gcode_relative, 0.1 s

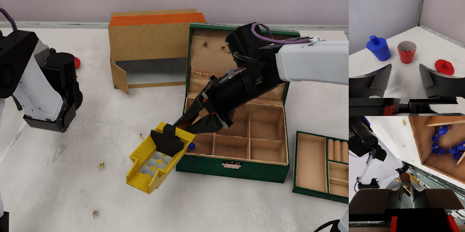R 242 -20 133, -5 78 -62, -45 -57 -68, 18. L 456 360 48, 63 77 -10, 77 -64 0, 81. Camera -246 -5 699, 67 0 -74, 1 -100 1

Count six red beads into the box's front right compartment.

T1 G91 G1 X0.0 Y0.0 Z0.0 A0.0 B0.0 C0.0 S4.8
T2 G91 G1 X0.3 Y-0.3 Z-3.2 A-0.1 B0.2 C-0.1 S82.4
